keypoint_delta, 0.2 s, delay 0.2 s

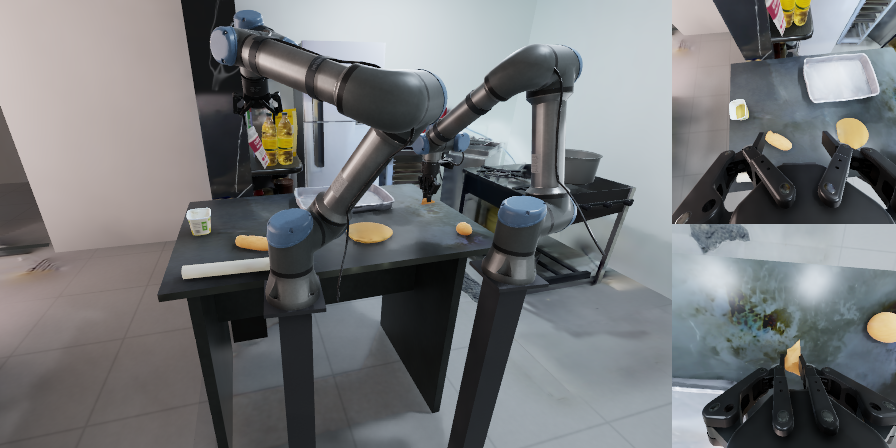R 401 492 1401, 0 100 0, 34 0 -94, 22. L -248 145 1141, -7 89 46, 98 -1 18, 88. Camera 573, 0 40 92, 100 0 0

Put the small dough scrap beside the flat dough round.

R403498453512500483487500516
